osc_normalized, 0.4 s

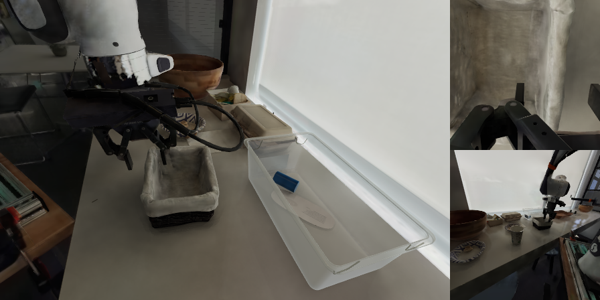R 243 -379 105, 8 -5 -100, -72 69 -9, 64. Camera 21 -691 396, 71 42 -57, 55 -83 8

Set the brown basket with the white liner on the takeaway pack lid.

[-0.006, 0.004, -0.155, -0.003, 0.004, -0.002, -0.45]
